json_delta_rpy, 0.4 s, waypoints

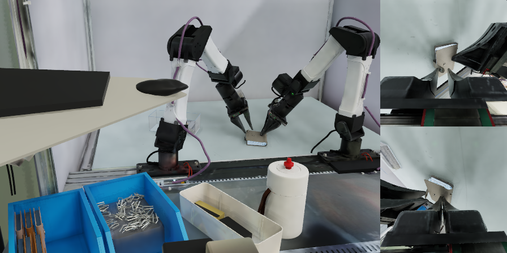R 219 -78 30, 20 57 -79, -27 -75 -61, 0. L 226 -17 51, 2 -54 -84, -26 -82 52, 23. Camera -1033 393 534, 93 -14 -35, -15 -99 0

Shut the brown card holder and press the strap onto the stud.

{"right": {"position": {"x": -4.9, "y": -6.5, "z": -11.7}, "rotation": {"roll": -2.3, "pitch": 1.1, "yaw": 0.0}}, "left": {"position": {"x": 1.2, "y": -1.0, "z": 1.3}, "rotation": {"roll": 0.1, "pitch": -0.2, "yaw": 0.2}, "grip": 0.26}}
